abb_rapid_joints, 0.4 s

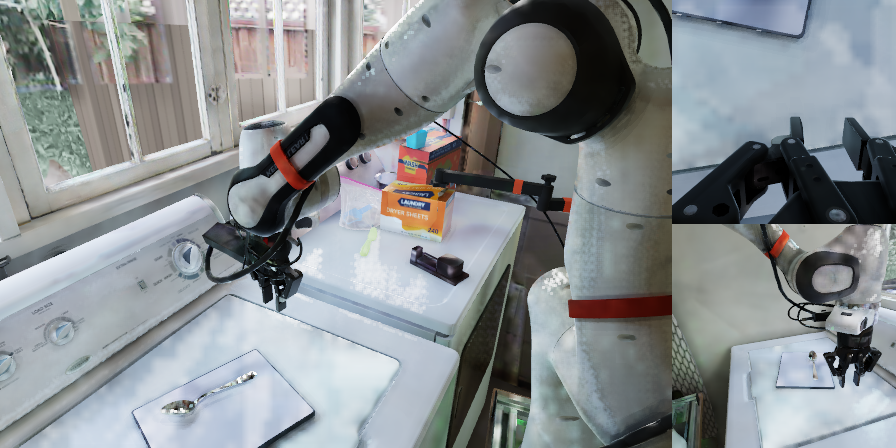R joints 20 4 -36 -130 4 135 90, 511 -141 89, 2 0 -100, 94 -33 2, 36. Camera 130 475 606, 34 -83 -44, -93 -38 0
MoveAbsJ [20.3,4.4,-36.0,-130.3,3.9,135.3,90.0], vmax, fine, tool0;
g_MoveTo 35.8;

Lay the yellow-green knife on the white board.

MoveAbsJ [15.1,8.3,-37.8,-126.5,6.9,133.4,76.1], vmax, fine, tool0;
g_MoveTo 36.2;
